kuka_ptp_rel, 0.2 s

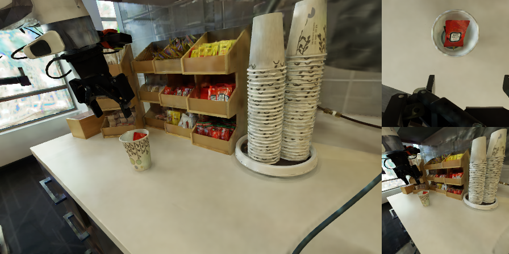R joints -47 -39 32 -150 32 122 124, 408 -59 201, 20 8 -98, 37 -93 0, 88. Camera 206 -510 342, 67 63 -39, 65 -75 -11

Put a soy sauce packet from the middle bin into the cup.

END
